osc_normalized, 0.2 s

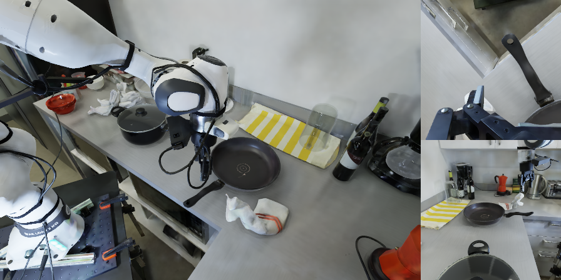R 475 -104 240, -15 -8 -99, 19 98 -11, 84. Camera 318 -521 770, 31 68 -67, 91 -42 0

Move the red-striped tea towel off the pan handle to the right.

[0.198, -0.204, -0.050, -0.049, 0.010, -0.075, -1.00]
